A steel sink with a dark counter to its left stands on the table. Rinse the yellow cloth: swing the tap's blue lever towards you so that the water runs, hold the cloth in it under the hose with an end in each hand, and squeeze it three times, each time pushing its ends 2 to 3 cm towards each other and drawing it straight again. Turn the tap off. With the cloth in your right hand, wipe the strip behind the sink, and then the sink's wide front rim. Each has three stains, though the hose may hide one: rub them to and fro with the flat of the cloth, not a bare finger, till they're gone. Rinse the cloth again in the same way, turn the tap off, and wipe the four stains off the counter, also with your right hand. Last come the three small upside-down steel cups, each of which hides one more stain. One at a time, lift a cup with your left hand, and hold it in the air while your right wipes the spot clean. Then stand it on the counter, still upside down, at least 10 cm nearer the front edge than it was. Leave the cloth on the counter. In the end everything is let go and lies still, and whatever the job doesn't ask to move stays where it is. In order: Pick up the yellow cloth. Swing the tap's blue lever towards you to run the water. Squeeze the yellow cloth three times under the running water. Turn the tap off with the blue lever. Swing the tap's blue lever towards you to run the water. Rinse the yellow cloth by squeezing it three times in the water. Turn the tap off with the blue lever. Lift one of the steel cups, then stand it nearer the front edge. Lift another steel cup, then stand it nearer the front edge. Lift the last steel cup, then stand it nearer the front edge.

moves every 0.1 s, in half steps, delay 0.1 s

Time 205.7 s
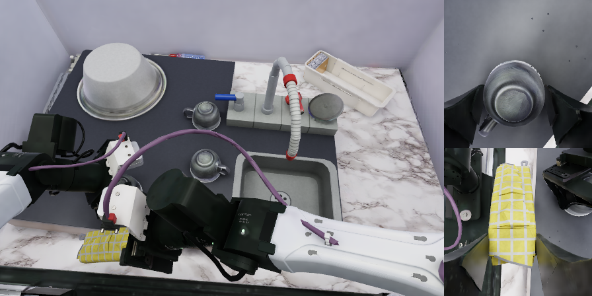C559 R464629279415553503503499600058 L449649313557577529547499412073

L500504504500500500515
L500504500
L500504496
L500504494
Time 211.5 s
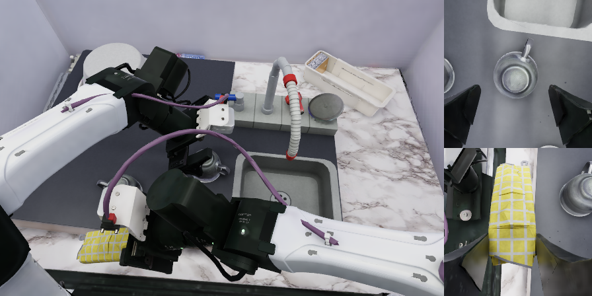C559 R464629279415553503503499600058 L492637329564577501503499400087

L514558505
L508550508502494500500
L506536508504494500500
L504530508504494500500
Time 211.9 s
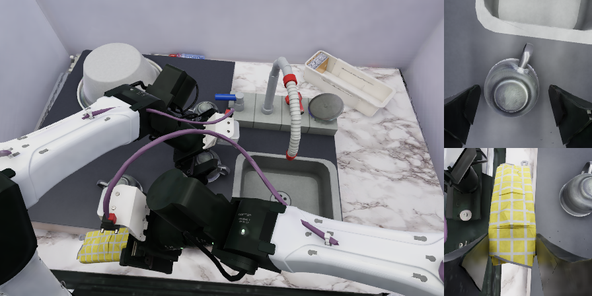C559 R464629279415553503503499600058 L494646328564577499502497400087

L504520506
L502514506
L500510504
L500510500
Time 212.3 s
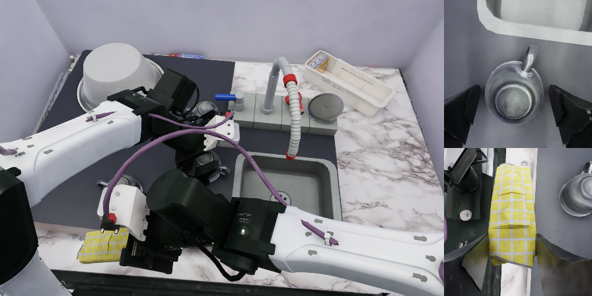C559 R464629279415553503503499600058 L495647329564576501503499400087

L498512500
L498512498
L498510498
L500506500
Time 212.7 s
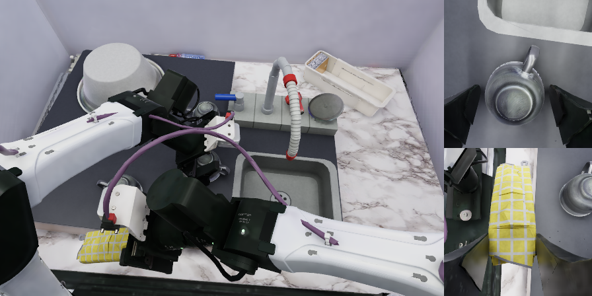C559 R464629279415553503503499600058 L495648329564577501504499400087

L500502502500500500460
L500500502500500500460
L500500500500500500460
L500500500500500500460
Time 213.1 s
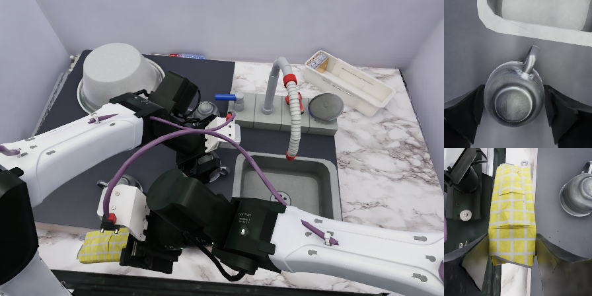C559 R464629279415553503503499600058 L495649329563577502505499400071

L500500500500500500460
L500500500500500500460
L500488500
L500476500
L490450500
L482424501
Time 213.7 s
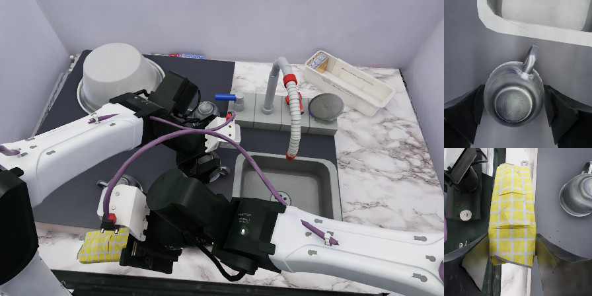C559 R464629279415553503503499600058 L495649329563578502505498400071

L458412506
L436412511
L428426510504502496490
L418434504506504494490
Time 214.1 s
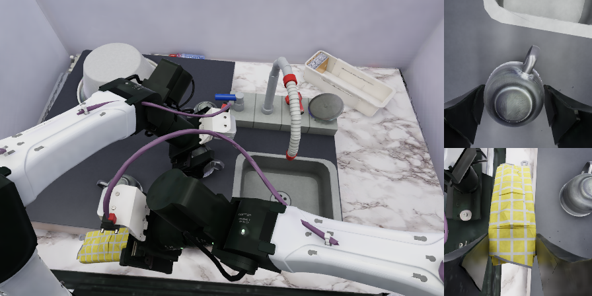C559 R464629279415553503503499600058 L489644330560580501507496400071

L422434500507508490490
L420434498509512488490
L444438497509510488490
L444442497509512488490
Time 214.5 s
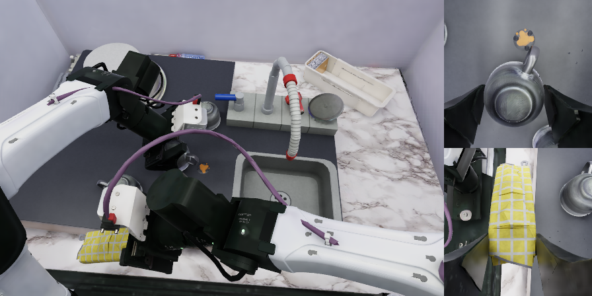C559 R464629279415553503503499600058 L475642332559581501510494401071

L444442497511512485490
L430440499511512483490
L442444501511508485490
L444444499511510487490
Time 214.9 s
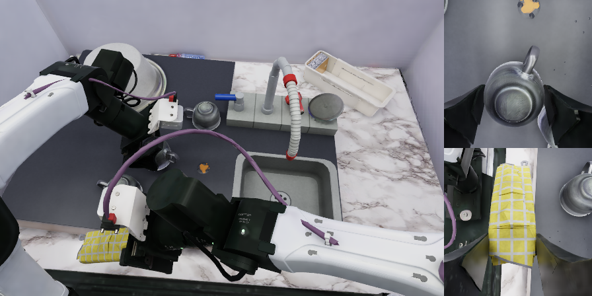C559 R464629279415553503503499600058 L463641333559581500509494401071

L446448497509512486490
L434448497507510486490
L446454499507508486490
L444464497503508488490
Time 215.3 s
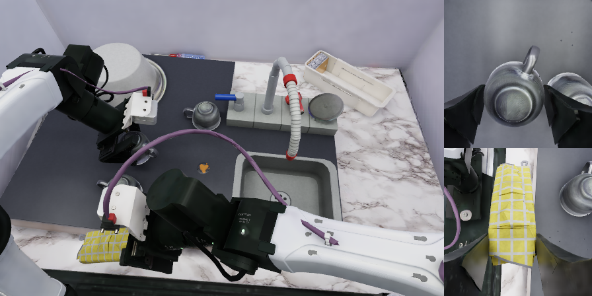C559 R464629279415553503503499600058 L452638335559580503508497400071

L446472495501510488490
L434472497499510486490
L446472497501506488490
L452470492501506488490
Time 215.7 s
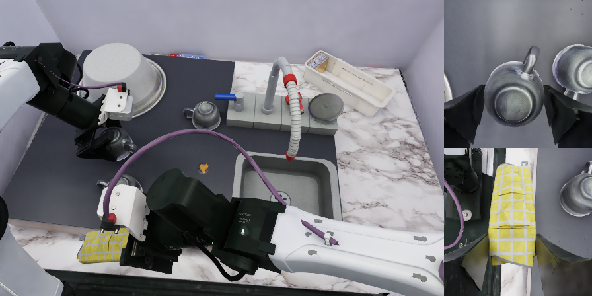C559 R464629279415553503503499600058 L441638337559580503507498400071

L467470488501508488490
L467468490501508488490
L466472492501506488490
L471472489499504488490
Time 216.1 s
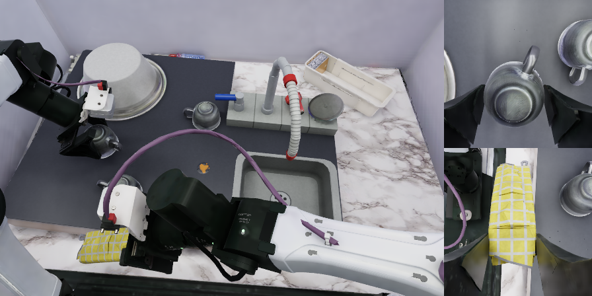C559 R464629279415553503503499600058 L433637338560580503506499400071

L483472489499504488490
L489472489499504488490
L491472488499504488490
L491472488499502488490
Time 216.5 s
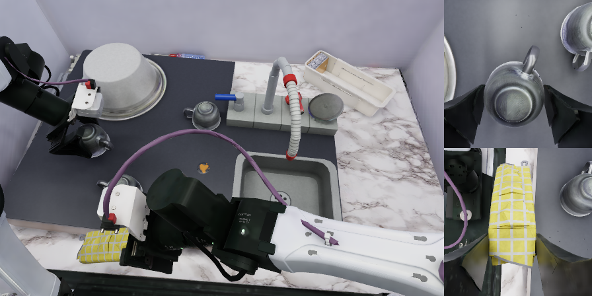C559 R464629279415553503503499600058 L428637338560580502505499400071

L489472489500502490490
L491472488500502490490
L495472488500502490490
L499474486500500490490
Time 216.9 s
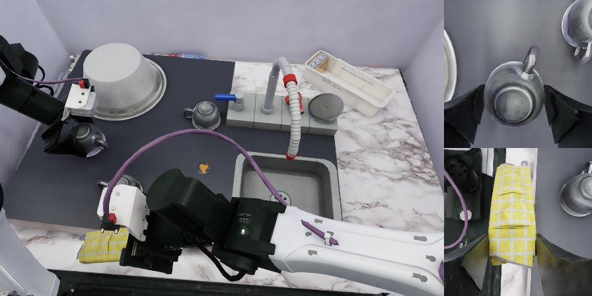C559 R464629279415553503503499600058 L426637339561580502504499400071

L503474486500500490490
L505474486500500490490
L507474486500500490490
L507474486498500490490
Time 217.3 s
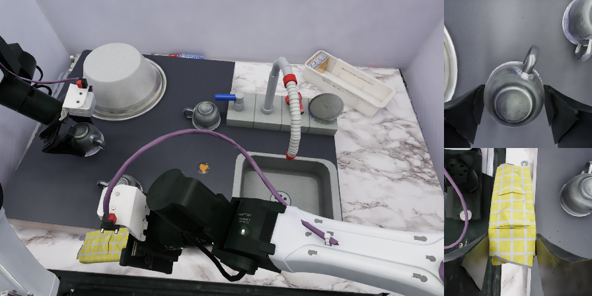C559 R464629279415553503503499600058 L425637339561579502504499400071

L507476488500500490490
L510478492500500492490
L510486494500500494490
L508492496
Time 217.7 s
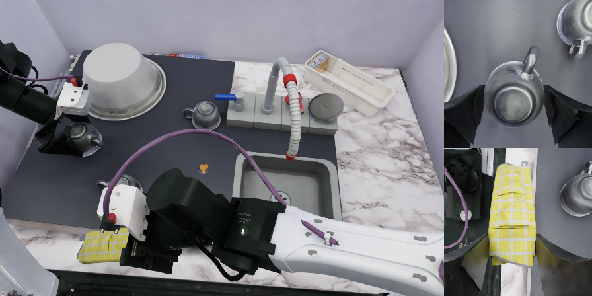C559 R464629279415553503503499600058 L425635337563578501504498400071

L504494500
L502496500
hold
hold
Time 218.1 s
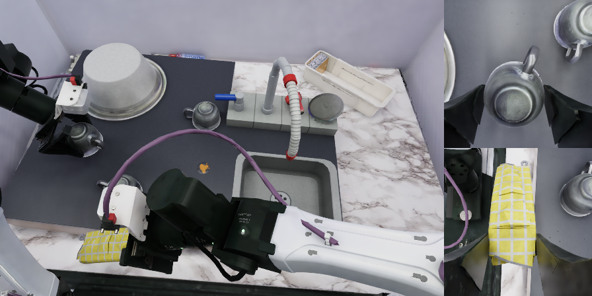C559 R464629279415553503503499600058 L426634337564577501504498400071

hold
R510490509500506502490
R519480519500510502490
R542454544500522504490
R563428563500534506490
R581412592502546508490
R587410608502554508490
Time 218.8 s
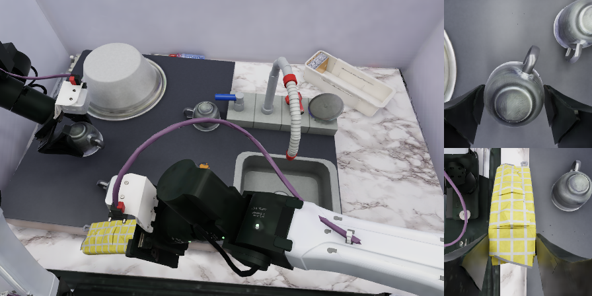C559 R469623283414551509510499600058 L426634337564577501504498400071

R575440606500552504490
R559464603498550502490 L500504502
R547484596498546500490 L500504502
R535508592496542498490 L500504500
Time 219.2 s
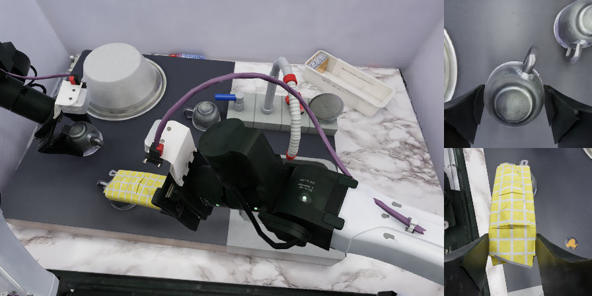C559 R479613298417548529532499595058 L426633337564577502504499400071

R523520595498540498490 L498504500
R513534599498540498490 L498504500
R503552600498536496490
R495558598498534498490
